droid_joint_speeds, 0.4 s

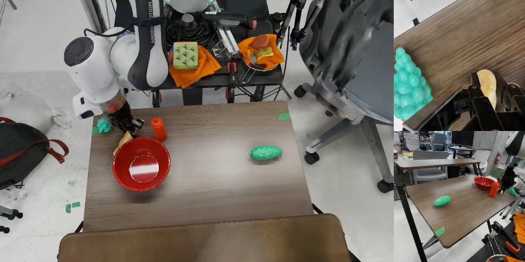R joints -16 35 -3 -124 26 158 -18, 518 -179 17, 6 12 -99, 41 90 14, 24. Camera 915 12 816, -45 1 -89, 1 100 1

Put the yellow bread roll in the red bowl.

[0.13, -0.38, -0.19, -0.03, -0.17, -0.36, 0.25, 1.00]
